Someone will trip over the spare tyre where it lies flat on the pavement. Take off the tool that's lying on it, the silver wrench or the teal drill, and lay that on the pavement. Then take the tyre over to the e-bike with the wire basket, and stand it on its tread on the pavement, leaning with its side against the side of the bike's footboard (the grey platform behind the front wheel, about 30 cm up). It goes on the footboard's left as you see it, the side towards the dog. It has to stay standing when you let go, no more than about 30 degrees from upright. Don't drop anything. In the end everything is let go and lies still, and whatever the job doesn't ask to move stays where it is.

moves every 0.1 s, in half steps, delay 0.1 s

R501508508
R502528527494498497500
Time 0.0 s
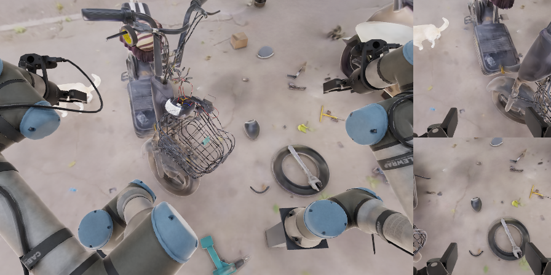C560 R607646375499587549600500502087 L385647369498588548600499505087

R506562555489498494500
R513600581483496490500
R523634596479494489500
R536668600475492490500
R552694592471492492500
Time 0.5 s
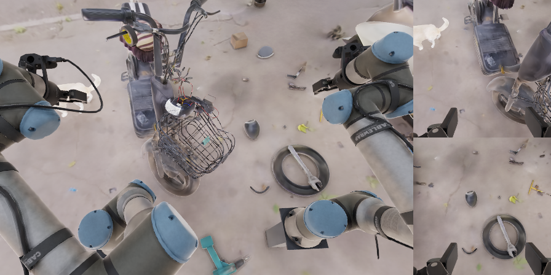C560 R611669393503593537600494506087 L385647369498588548600499505087

R564718576471492494500
R573728555471492494500
R578732531470492498500
R576720507472492500500
R571702486475492503500
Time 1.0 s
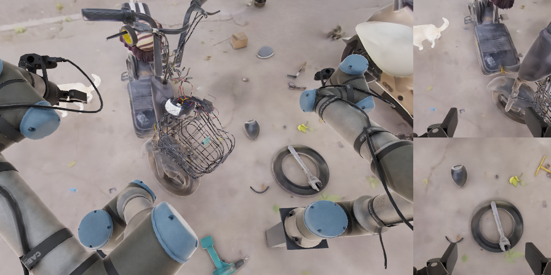C560 R627719404505599515599493514087 L385647369498588548600499505087

R558672474479494503500
R546630472486496502500
R527580480490498503500
R512536490
R502510498
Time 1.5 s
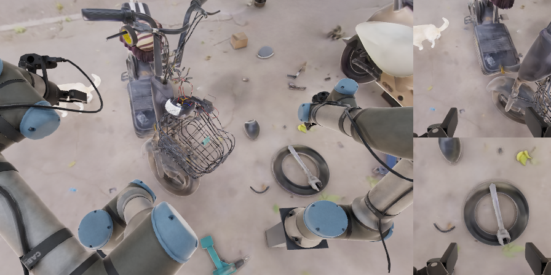C560 R636746400502600504598497518087 L385647369498588548600499505087

hold
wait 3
R504508503
R511528510500498500500
R521560521500496500500
R532596531500492500500
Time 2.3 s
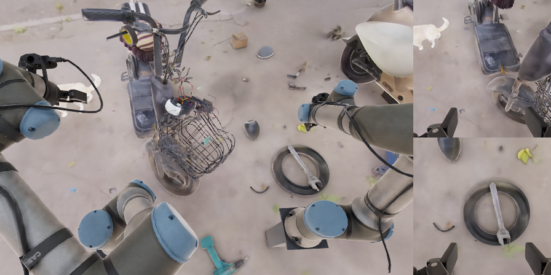C560 R638750401502600504598497519087 L385647369498588548600499505087

R544628533498490500500
R551654525498488500500
R557676514498488502500
R559694498498488502500
R559708482498488502500
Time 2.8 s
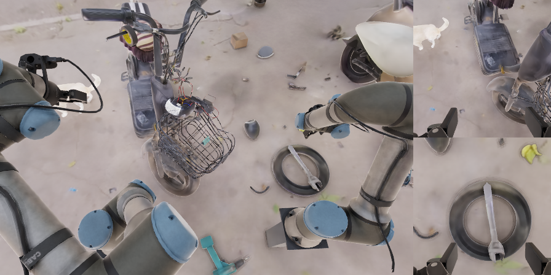C560 R649786406501600503596498527087 L385647369498588548600499505087

R554708463498486500500
R548704446498486502500
R540690435498488502500
R530668430498490502500
R520638432498492500500
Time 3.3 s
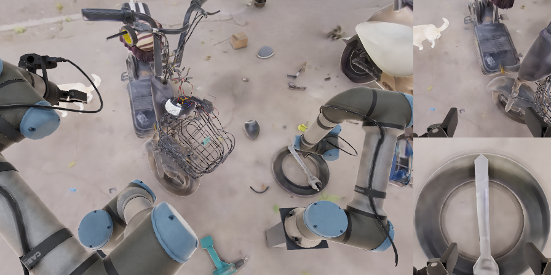C560 R659830394500600501593499536087 L385647369498588548600499505087

R512604441498494500500
R507564463
R505528482
R503508496
hold
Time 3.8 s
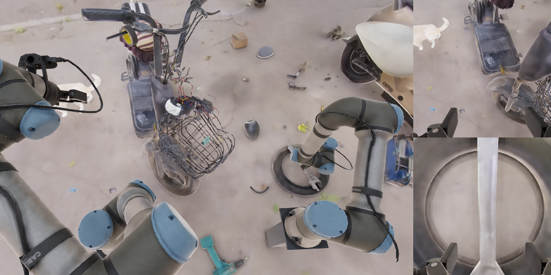C560 R661844386500600500592500539087 L385647369498588548600499505087

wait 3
R496510501
R492522503
R489528505
R493528505
R498530502
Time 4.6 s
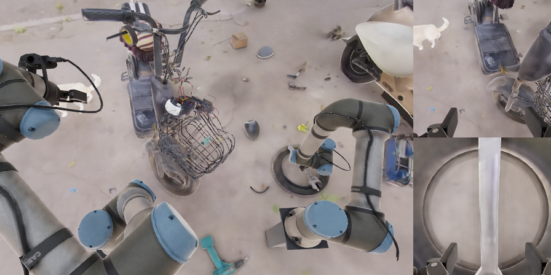C560 R660848387500600500592500539087 L385647369498588548600499505087

R500528502
R498524500
R498520500
R498518500
R500514502
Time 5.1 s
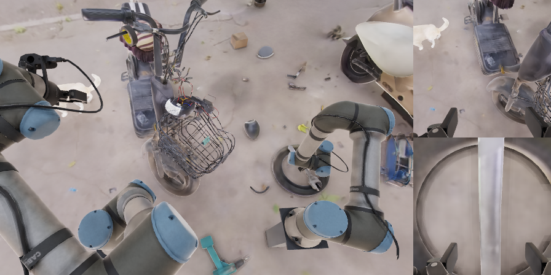C560 R660854387500600500592500539087 L385647369498588548600499505087

R500508502500498500460
R498504500500498500460
R498500500500500500460
R498500500500500500460
R500500500500500500460
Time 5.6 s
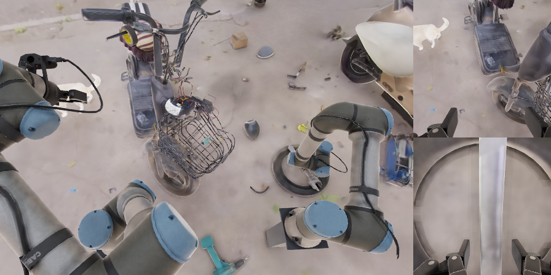C560 R660855387500600500592500539058 L385647369498588548600499505087

R500500500500500500460
R500500500500500500460
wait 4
R512482502
R523466505
R547448511
R560446517
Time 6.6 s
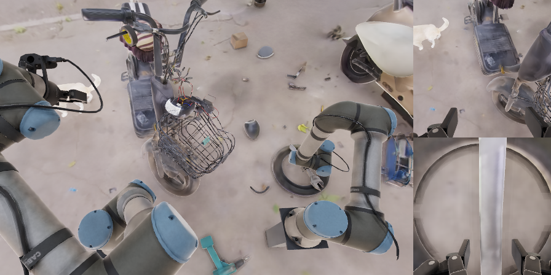C560 R663850387500600500592500539058 L385647369498588548600499505087

R578440517
R586436522
R590432523
R590434523
R582440522
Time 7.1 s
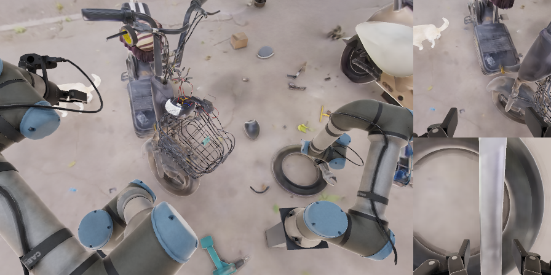C560 R681837391500600500592500539058 L385647369498588548600499505087

R576444519
R545464512
R521482507
R501496504
R501496504
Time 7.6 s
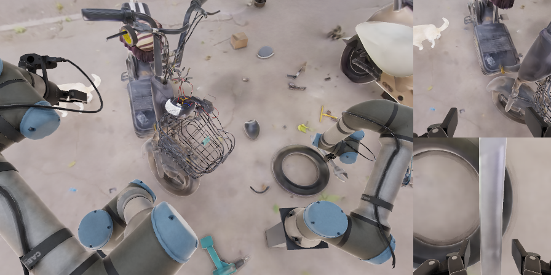C560 R690830393500600500592500539058 L385647369498588548600499505087

R501496504
R501498504
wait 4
R508508503
R532528515
R564558529
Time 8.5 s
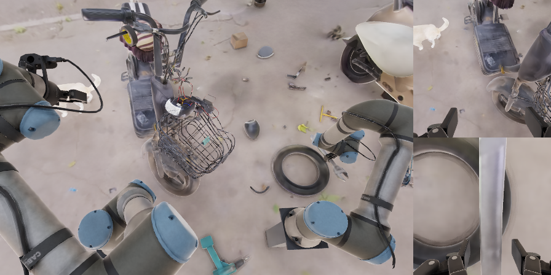C560 R692831395500600501592500540058 L385647369498588548600499505087

R596586534
R615602532
R624610524
R619608513
R607598499
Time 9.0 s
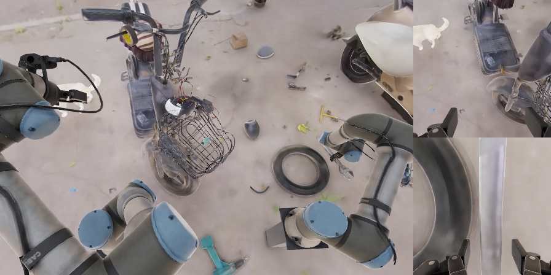C560 R716852402500600501592500539058 L385647369498588548600499505087

R584578492
R554550490
R523526491
R505510495
R501504496
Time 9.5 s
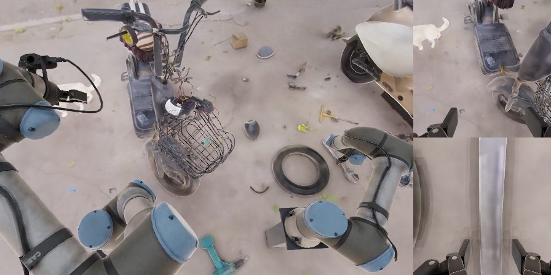C560 R728863402500600501592500539058 L385647369498588548600499505087

R501504496
R501504496
R501504496
R501502496
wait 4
R500508500
R500518500
R500518500
R500514500
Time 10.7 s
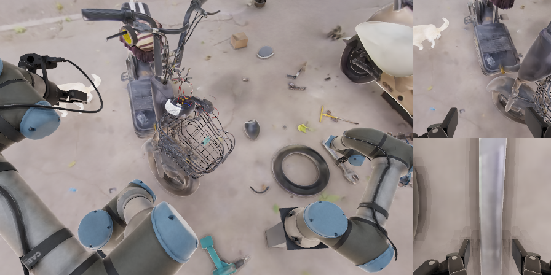C560 R728865401500600500592500539058 L385647369498588548600499505087

R502506502
R502506502
R500502502500500500528
R500500500500500500528
R500500500500500500528
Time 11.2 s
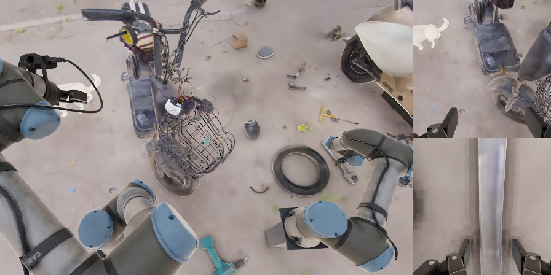C560 R728866401500600500592500539063 L385647369498588548600499505087

R500500500500500500523
R500500500500500500511
hold
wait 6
R500472500
R500444500
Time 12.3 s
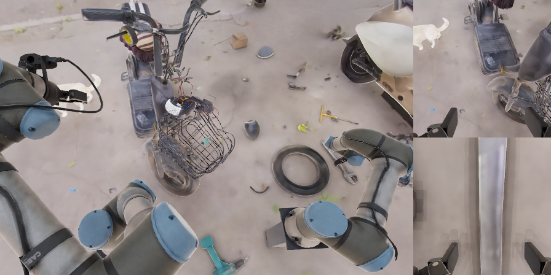C560 R728866401500600500592500539086 L385647369498588548600499505087

R492410499
R486398500
R460402494
R443412492
R429420486
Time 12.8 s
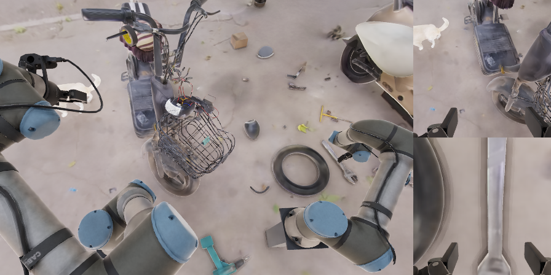C560 R722846399500600500592500539086 L385647369498588548600499505087

R431418488
R431420486
R431422488
R454448494
R480476501
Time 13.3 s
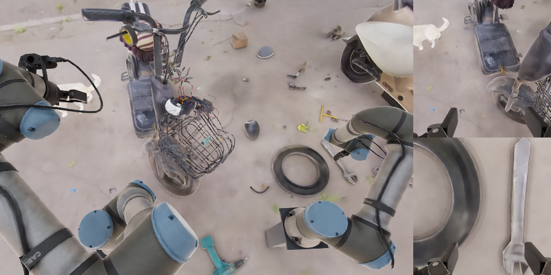C560 R707829396500600500592500539086 L385647369498588548600499505087

R499498504
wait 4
R481506503
R436526509
R373552514
R313576510
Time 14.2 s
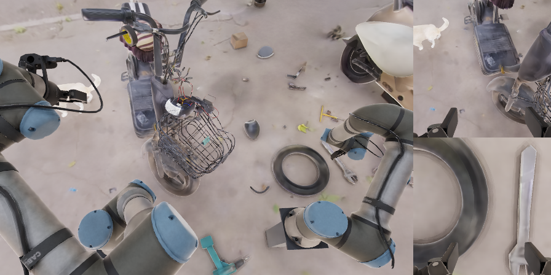C560 R697832398500600501592499539086 L385647369498588548600499505087

R273582494
R252578469
R254566441
R273548419500502500500
R305530408
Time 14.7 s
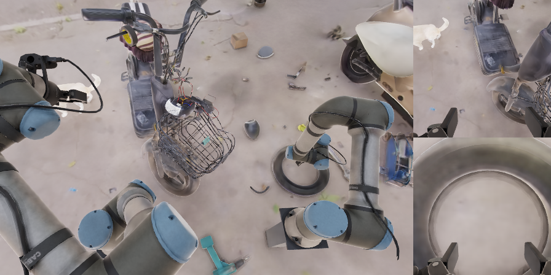C560 R645848391500600501592499539086 L385647369498588548600499505087

R343514409
R388504423
R435500446
R473500474
R493502491
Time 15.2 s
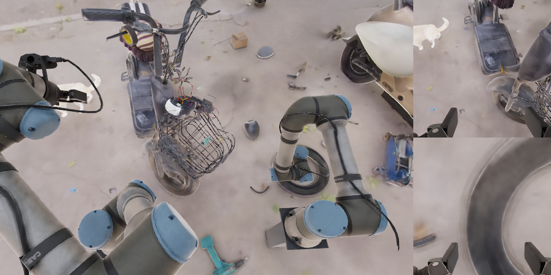C560 R621850377500600501592499538086 L385647369498588548600499505087

hold
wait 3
R498512500
R495522503
R493528505
R495528505
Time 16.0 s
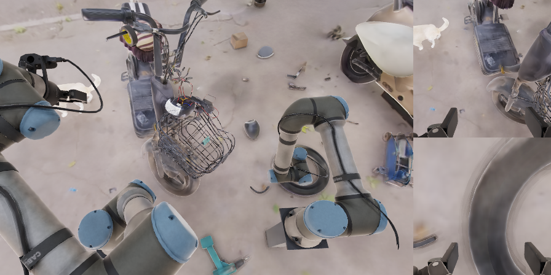C560 R620852376500600501592499538086 L385647369498588548600499505087

R498530502
R500532502
R500532500
R500522502
R500524502
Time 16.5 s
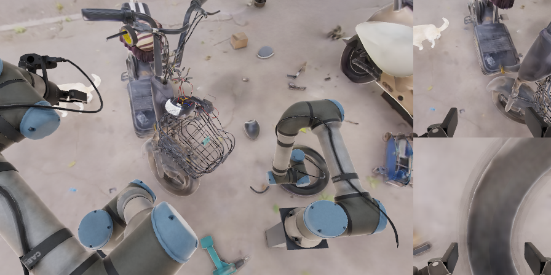C560 R620859376500600501592499538086 L385647369498588548600499505087

R500526502
R500534500
R500532500
R500522500
R500518502
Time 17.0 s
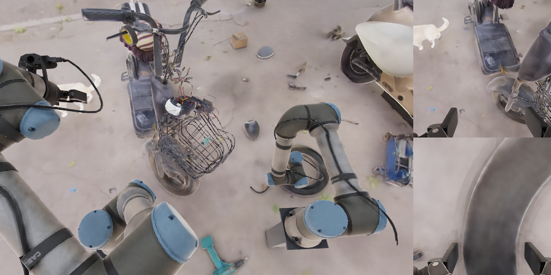C560 R620866376500600501592499538086 L385647369498588548600499505087

R500518502
R500520502
R500516500
R500506500500500500488
R500498500500500500488
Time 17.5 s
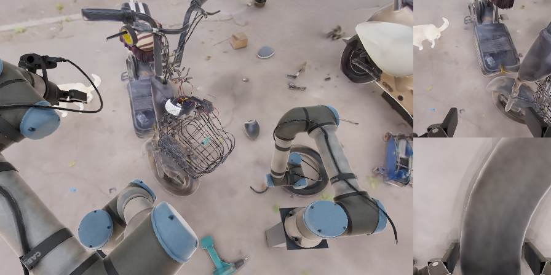C560 R620869377500600501592499538086 L385647369498588548600499505087

R500496500500500500460
R500496500500500502460
R500498502500500502460
R498500500498500502460
R498500500498502500460
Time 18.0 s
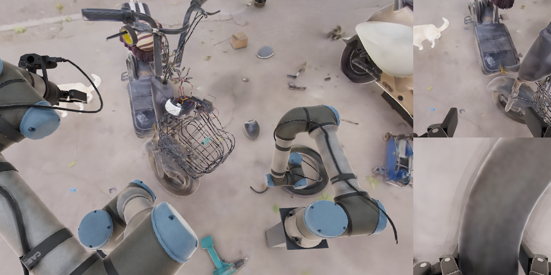C560 R620868377500600501592500539069 L385647369498588548600499505087

R500500500500502500460
hold
hold
hold
hold
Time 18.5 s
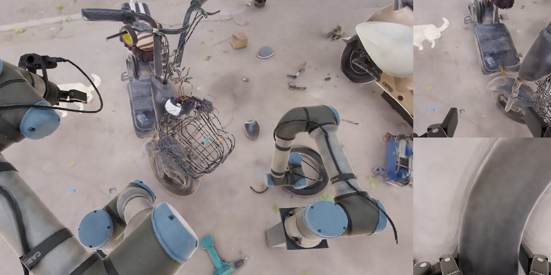C560 R620868377500600500593500538069 L385647369498588548600499505087

R492478497497500506490
R487456494494500513490
R477424491489500523490
R475410492488500527490
R469390492487500533490
R469380492487500535490
